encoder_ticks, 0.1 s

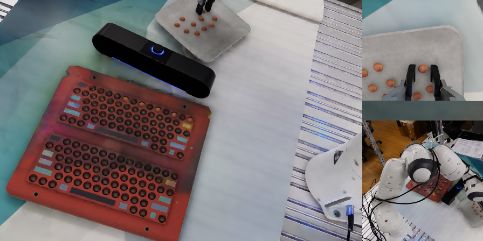R joints -26 32 -14 -120 14 151 29, 446 -374 18, 1 0 -100, -57 -82 0, 24. Camera 385 415 733, 1 -50 -87, -93 -31 18
1758,2413,1891,686,2211,3766,2382,24

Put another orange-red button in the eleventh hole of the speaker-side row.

1758,2418,1892,689,2210,3763,2384,22
